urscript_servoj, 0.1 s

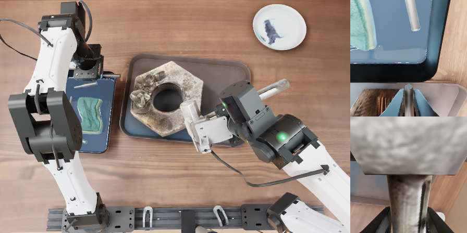R joints 38 68 63 -53 7 -79, 248 -84 219, 48 21 -85, 78 35 53, 31. L joints 3 122 104 -72 8 -83, 415 258 107, 1 -14 -99, 100 -6 1, 9. Camera 28 40 913, 30 -1 -95, -2 -100 1
servoj([0.6555, 1.1899, 1.0947, -0.9303, 0.1291, -1.3744]) # right
rq_move(173) # right
servoj([0.0604, 2.1277, 1.8109, -1.2541, 0.1342, -1.4447]) # left
rq_move(232) # left

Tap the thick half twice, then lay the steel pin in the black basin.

servoj([0.7945, 1.3302, 1.1618, -1.0761, 0.2184, -1.0495]) # right
rq_move(255) # right
servoj([0.1597, 1.9975, 1.6353, -1.1181, 0.1273, -1.4671]) # left
rq_move(255) # left
